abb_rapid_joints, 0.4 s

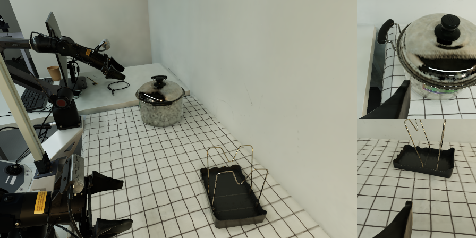R joints 5 -1 0 -4 25 2, 172 -294 147, 93 3 -36, 5 -100 4, 100. L joints -5 40 -30 1 26 -3, 248 273 231, 83 -8 -55, -8 -100 2, 100. Camera 200 -592 534, 28 79 -54, 94 -33 0
T_ROB_R: MoveAbsJ [5.4,-0.5,0.3,-4.5,25.0,2.4], vmax, fine, tool0;
T_ROB_R: g_MoveTo 100.4;
T_ROB_L: MoveAbsJ [-5.3,39.7,-29.5,1.2,26.3,-2.9], vmax, fine, tool0;
T_ROB_L: g_MoveTo 100.4;

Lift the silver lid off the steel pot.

T_ROB_L: MoveAbsJ [-6.1,51.2,-37.4,-1.0,27.2,0.8], vmax, fine, tool0;
